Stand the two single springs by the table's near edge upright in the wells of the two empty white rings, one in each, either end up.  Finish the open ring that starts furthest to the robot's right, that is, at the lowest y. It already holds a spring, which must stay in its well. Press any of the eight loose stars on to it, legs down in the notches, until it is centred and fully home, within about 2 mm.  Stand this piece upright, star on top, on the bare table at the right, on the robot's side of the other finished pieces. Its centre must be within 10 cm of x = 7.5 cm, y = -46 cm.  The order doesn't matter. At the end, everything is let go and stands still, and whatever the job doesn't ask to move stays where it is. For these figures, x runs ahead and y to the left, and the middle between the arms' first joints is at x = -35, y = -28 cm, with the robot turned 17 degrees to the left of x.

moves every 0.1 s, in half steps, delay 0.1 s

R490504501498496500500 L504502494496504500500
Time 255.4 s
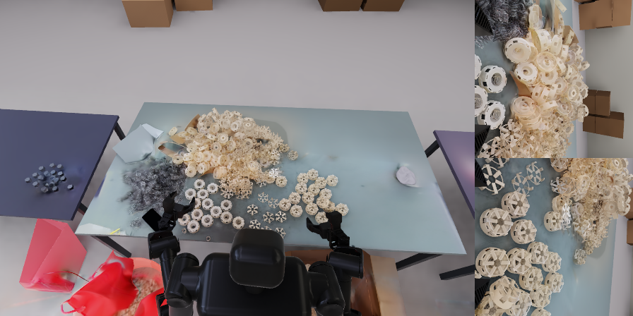C556 R596801366477556580597503526094e594790244 L435805398530529591595498469095e440796261

R480508499496492498500 L507506486492508502500
R460516498492484496500 L514510471486514507500e437478482
R442522499490478497500 L522516459481520509500e419470479
R434526500488474495500 L527522450477524511500
R432528498486472495500e556484533 L529520450477526511500
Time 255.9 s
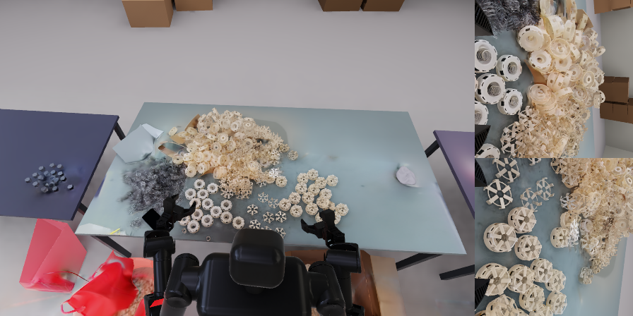C556 R586805366468563571592502539094e601788248 L439809391540543581590498457095e428792259

R432526498488472495500 L529518452477526513500
R436526500490474493500 L527518452477526513500
R434528498489474491500 L529518452479526515500
R434526498489474491500 L527520450479526515500
R434526498489474491500 L529520450481526517489
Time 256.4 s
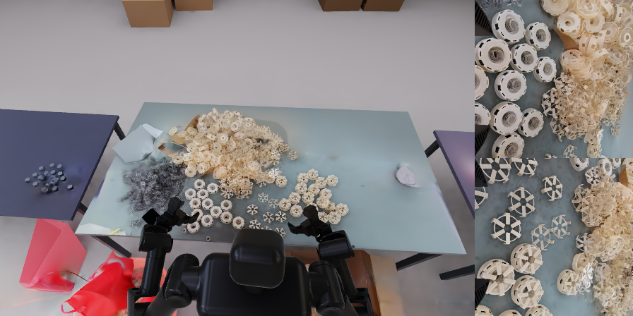C556 R567813365456573553579502562094e613785261 L446814377550565557577498436094e412783261

R434526500489474491500 L527520450481524519489
R434526500489472491500 L529520450481526519478
R434526500491472488500 L529518450483526519482
R434526500491474488492 L527518450483526519475
R434526498491474488492 L527518450483526521482
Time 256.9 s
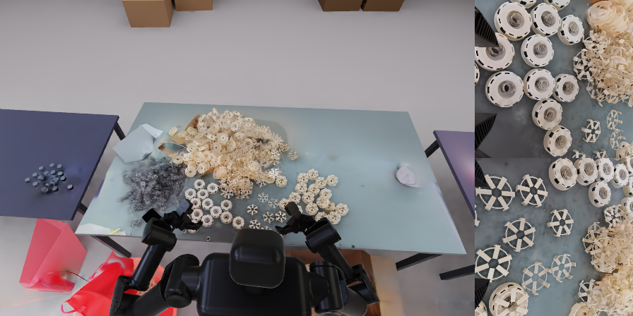C556 R552819364453580537564502577094e617782278 L452819365548580536563498422069e401774267

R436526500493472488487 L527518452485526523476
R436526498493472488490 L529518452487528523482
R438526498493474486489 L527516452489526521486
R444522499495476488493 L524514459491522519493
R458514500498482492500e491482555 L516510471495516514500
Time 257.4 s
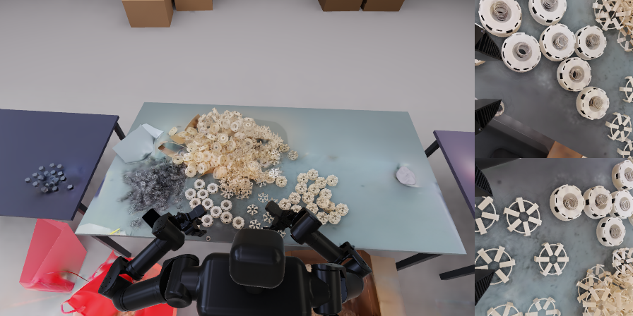C556 R536826364455587521545501590077e615779296 L458823353537591517545499411044e393765278

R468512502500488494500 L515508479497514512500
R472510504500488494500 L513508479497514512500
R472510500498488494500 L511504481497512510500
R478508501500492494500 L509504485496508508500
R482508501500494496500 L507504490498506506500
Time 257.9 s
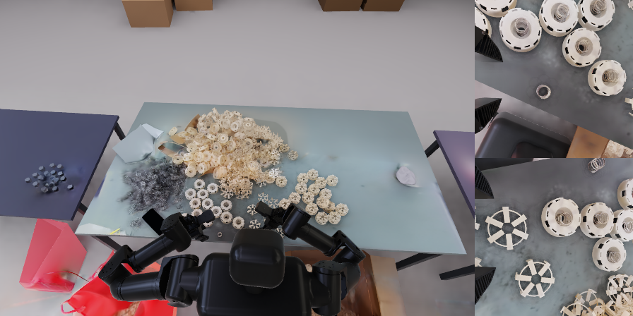C556 R529829364458589516536500593076e612777306 L461825348529595511536499407043e391762286

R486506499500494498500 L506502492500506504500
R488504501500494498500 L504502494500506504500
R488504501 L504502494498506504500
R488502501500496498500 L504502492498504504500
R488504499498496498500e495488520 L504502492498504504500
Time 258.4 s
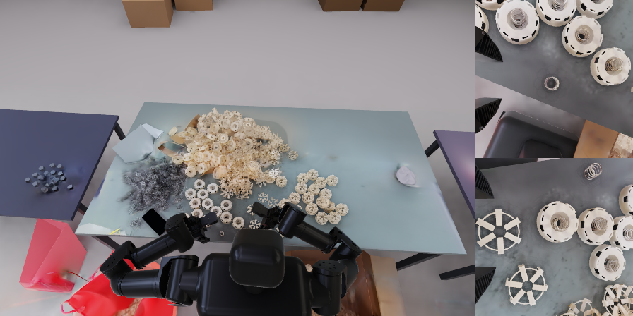C556 R526830364459590514532500595076e610776309 L462826346526596508532500405043e391761290

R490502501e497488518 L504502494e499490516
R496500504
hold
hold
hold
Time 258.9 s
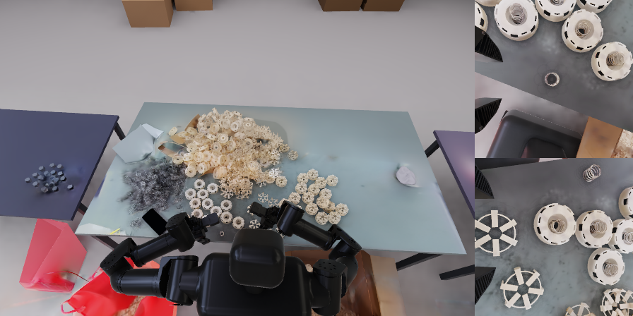C556 R525830364460591513531500595076e610774312 L462826346525597508531500405043e391760292

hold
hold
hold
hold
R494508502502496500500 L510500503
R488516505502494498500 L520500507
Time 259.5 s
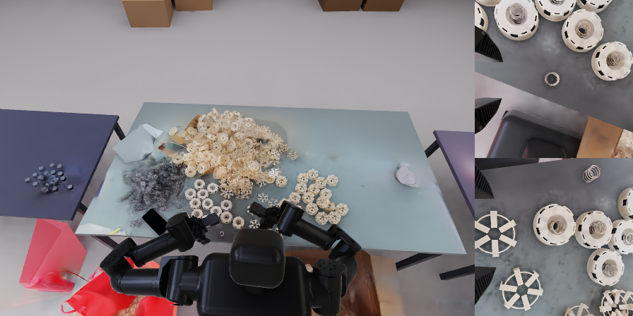C556 R524831364459591512529500596076e609775312 L463826346525597507530499405043e392760295

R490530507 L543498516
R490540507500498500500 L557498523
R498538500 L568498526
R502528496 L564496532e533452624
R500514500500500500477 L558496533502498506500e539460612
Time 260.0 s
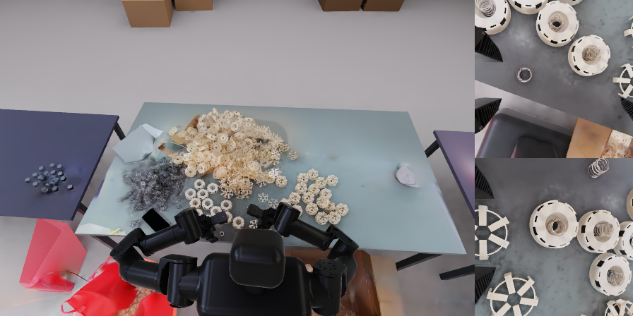C556 R522838365459591512528500596076e608775312 L474828348526596506530498404043e397762306

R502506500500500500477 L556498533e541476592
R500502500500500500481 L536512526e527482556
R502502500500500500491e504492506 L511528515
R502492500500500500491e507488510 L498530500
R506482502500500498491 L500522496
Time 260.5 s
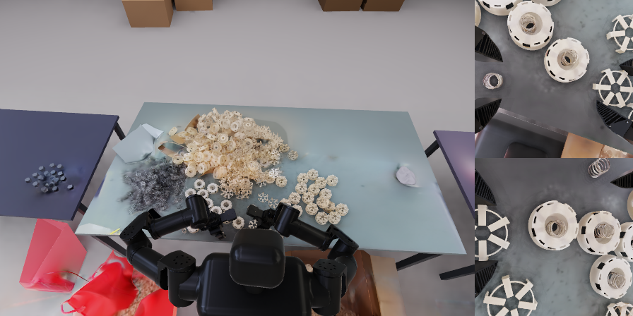C556 R523839364459591512528500596062e608775312 L482832353524597508530500405043e402757319

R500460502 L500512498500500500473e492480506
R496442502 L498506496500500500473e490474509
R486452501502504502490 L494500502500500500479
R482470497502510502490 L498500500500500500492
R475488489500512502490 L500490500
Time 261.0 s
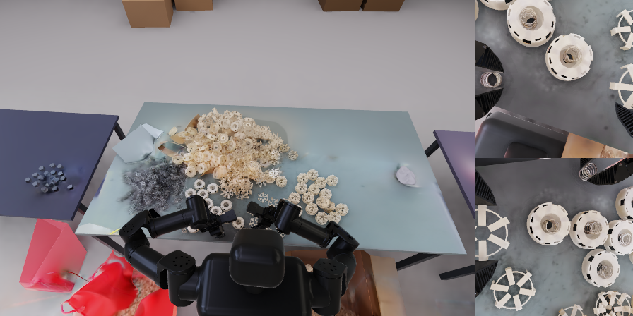C556 R522830364461591514532499595062e607773315 L482834352525597508530500405017e401754320

R473494490500514502490 L500480500e499478512
R478496495500516500490 L500462504e495466516
R480492503502518500490 L494452506
R480494501500516502490 L481464511
R480498497500514502490 L467480514
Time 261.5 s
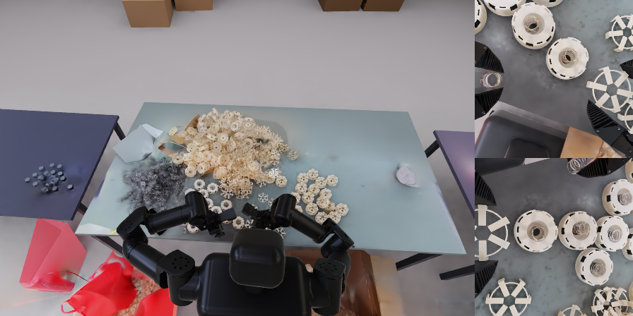C556 R515829362463591520545499589062e602774318 L479825353525597508530500405017e398747319

R486500495500510500490 L451492515e464454472
R490498495e501490510 L443498513e462452464
Re511480513 L435500514
R504500504 L439500512
R504500502 L439500512
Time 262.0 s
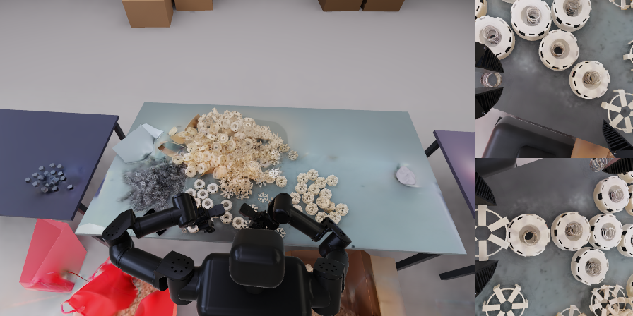C556 R513829361463591520547499588062e601773320 L466825357525597508530500405017e391739312

Re517476513 L439500512
Re521468519 L439500512
R508500506 L445500511
R502500500 L460500508
L470502506
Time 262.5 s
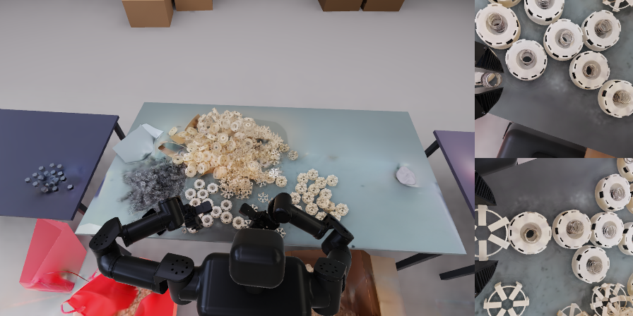C556 R514829361463591521548499588062e603770322 L452825360524597508530500405017e386734302

Re519462521 L472500506
Re521456523 L474500506
R508502506 L478500505
L484500503
L488500501
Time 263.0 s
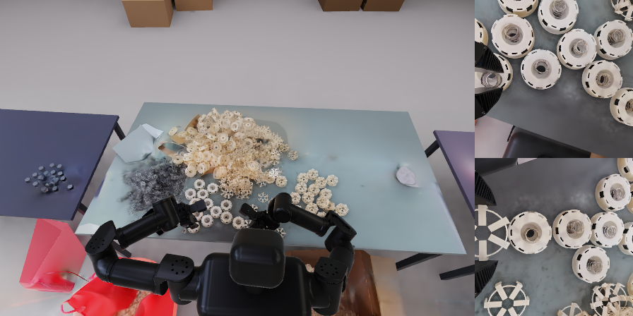C556 R514829361463591521547499588062e605765324 L446825361524597508530500405017e384733299

Re513468517 L490500501
Re513464517 L488500503
R506502504 L488500503
L488500503
L492502500
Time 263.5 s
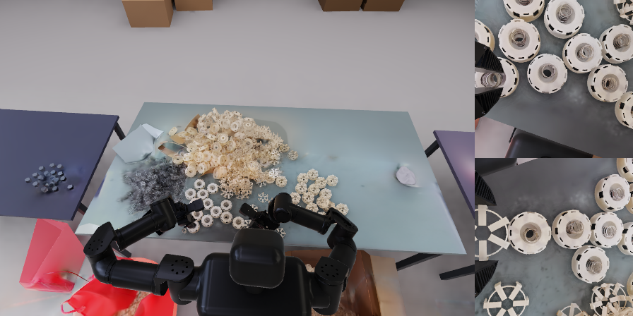C556 R514829361463591521547499588062e607762326 L443825362525597508530500405017e384732298

L496502498
Re506484508
Re504486508
hold
hold
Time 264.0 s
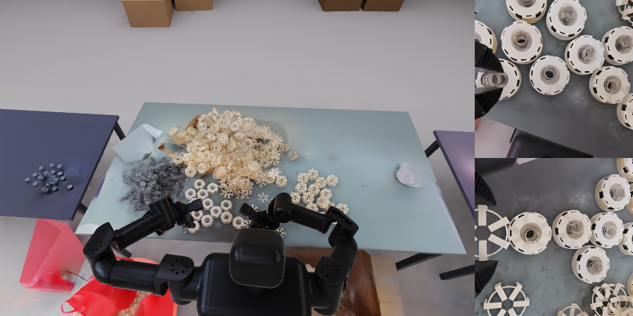C556 R514829361463591521548499588062e606761327 L443825362524597508530500405017e384732297

hold
R490500505
R481500511500502500490 L500500500
R459502520 L498506502
R446506529 L498514502
R446504529500502500490 L500528500
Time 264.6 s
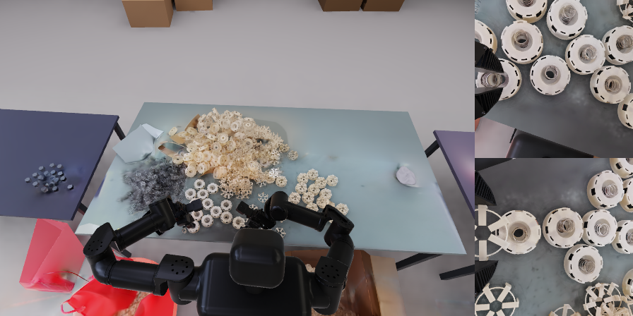C556 R507830365463591521549499587062e602761329 L443826362525597508530500405017e384732297

R453504525 L500538500
R471504514 L500534498
R486502505 L500524498
R494508500e500490506 L500512502500500500515
R494512500e502490506 L500506502500500500515
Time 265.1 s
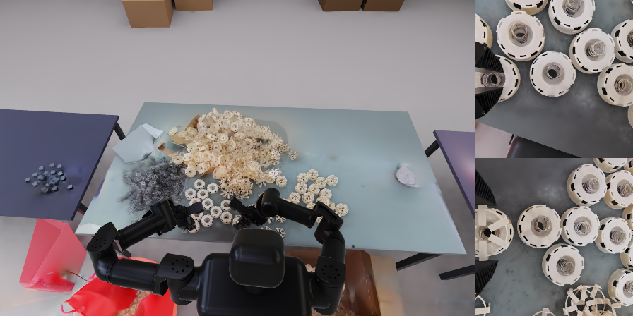C556 R501831369464591521550499587062e594762333 L443833362525597508530500405020e384734298

R500518500 L500492502500500500512
R502520500 L500480500500500500505
R500516498 L498468502502500500512
R500514496 L494462502502500500511
R500510496 L484474495500500500508
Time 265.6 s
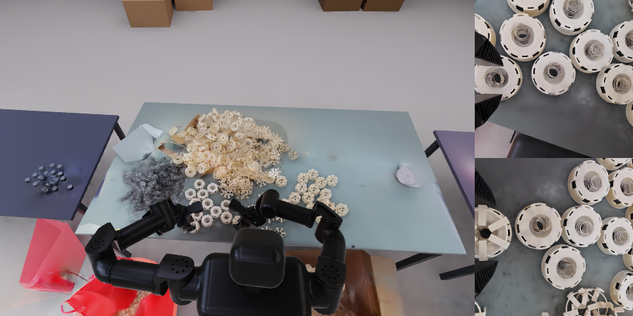C556 R501835369464591522550499587063e594761333 L441828361525597507530499405040e383732296

R500506496 L473488492
R498494498 L467498486
R498488498 L467500482
R498488500 L479500487
R498482500 L485500491
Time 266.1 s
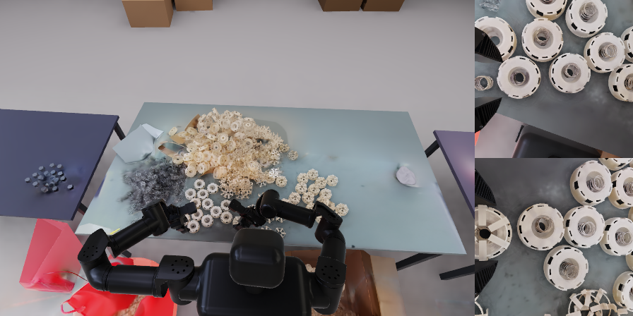C556 R501834369464591521550499587063e594761333 L435827359524597507530500405041e382729290

R498478500 L486500493
R498476504 L486500493
R498480502 L488502495
R498484500 L490502495
R500490502 L492500496
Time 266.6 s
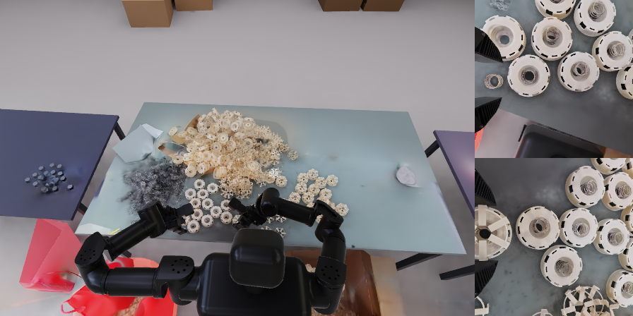C556 R501830368464591521550500587063e594760334 L432827357525597507530500405041e381728287

R500490502 L492500496
R500488500 L492500496
R498484502 L490500497
R498488502 L494500498
R498494502
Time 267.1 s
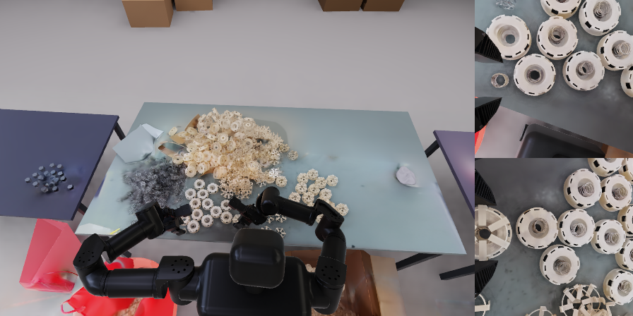C556 R501827369464591521550499587063e594759334 L430826356525597507530500405041e381727286

Re504488504
Re504488504
hold
hold
hold
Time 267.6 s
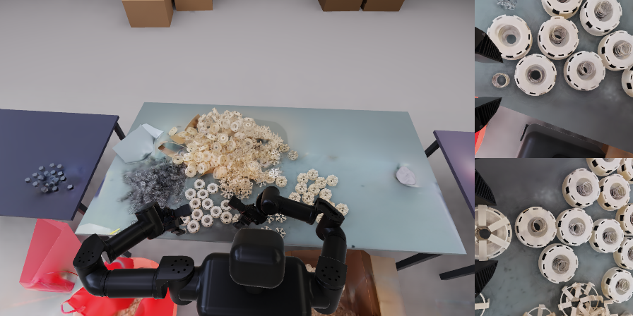C556 R501827369464591521549499587063e595757335 L430827356525597507530500405041e381727286

hold
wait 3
R510498499 L504506500
R522498497 L506512500
R544496495 L508526500
R558494495 L508536500
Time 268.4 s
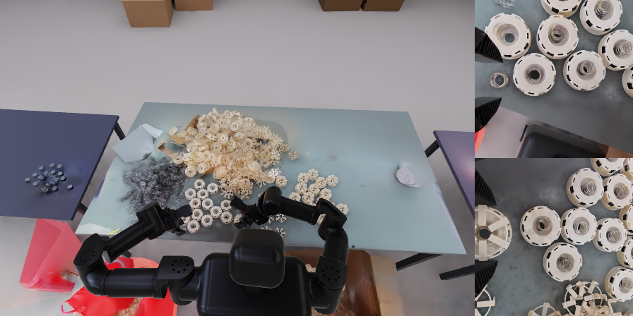C556 R505826368464591521549500587063e600756333 L430829356524597508530500405041e381728287

R568496494 L506530498
R570498490 L502520498
R570500490 L500510502502500500475
R570500490 L500504500500500500475
R570500492 L500500500500500500480
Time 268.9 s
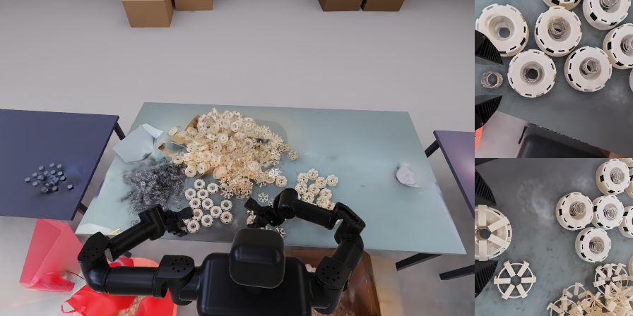C556 R523826366464591521549500587063e614753325 L431834356525597508530500405024e382729289

R570500492 L500500500500500500492
R568500490 L502490502
R570500490 L502478502
R569502488 L502460504
R570502490 L502450504
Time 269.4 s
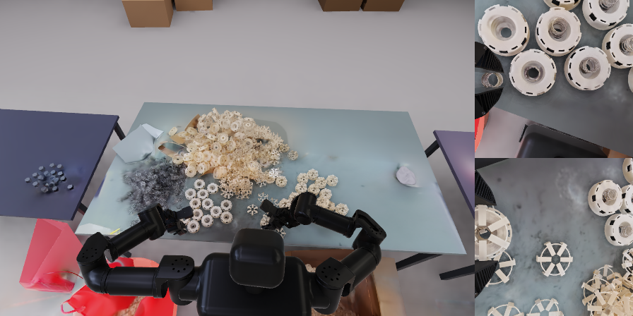C556 R541826364464591521549499587063e628747314 L431830356524597507530499405017e382729288

R570502490 L501464514
R572500490e539484442 L499480520
R572500490e537484442 L496492526
R570502490 L494496532
R570502492 L494496534
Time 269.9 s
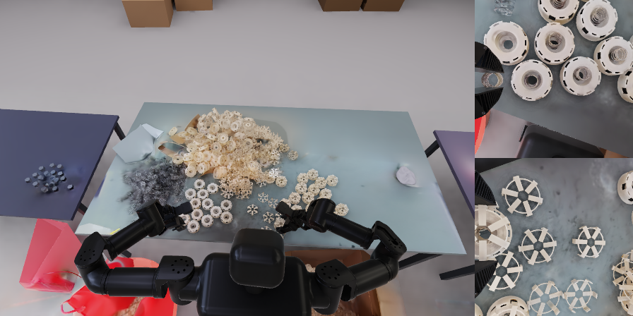C556 R560826362463591521549499587063e638741300 L430826360525597507530499405017e382728289

R571504488 L494496534
R571504488 L494496536
R571504488 L494498534
R568506490 L496498532
R560508490 L498496526
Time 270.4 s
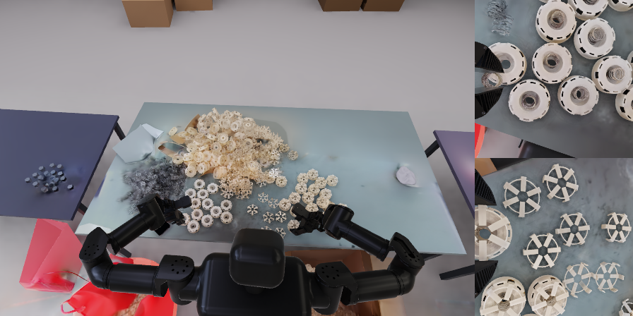C556 R577826360463591521549499587063e643734288 L429826368524597507530499405017e383730293

R546508491 L497496522
R536514494 L499496516
R530516496 L501496510
R524516495 L500496508
R520514497 L500498506
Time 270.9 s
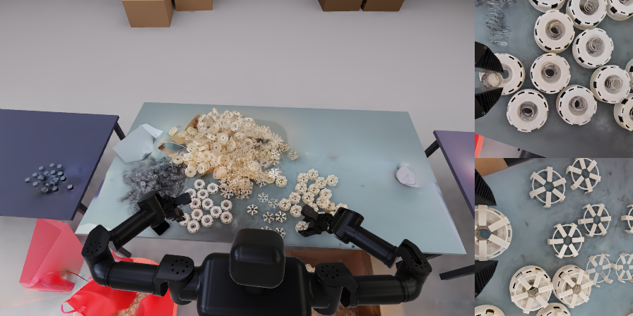C556 R586828359464591522549499587063e645731283 L428825371524597507530500405017e383731295

R516512497 L500498506
R514510497 L500496506
R510510497 L500496504
R508512498 L502496504
R506514498 L502498504
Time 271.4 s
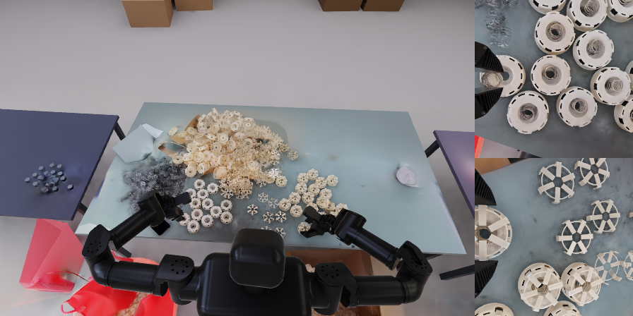C556 R588830358464591522549499587063e645731282 L428825371524597507530500405017e383731296

R504512498 L502498504
R502508498
R500506500
R498504500
hold
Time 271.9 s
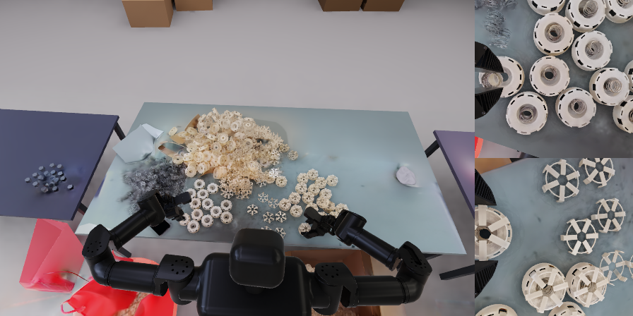C556 R589832358464591521549499587063e645731282 L428825371525597508530500405017e383732296

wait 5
R500502500 L502500504
R500504500 L504500508
R502508500 L502506506
R502510502 L500514504
R500510500 L500530500
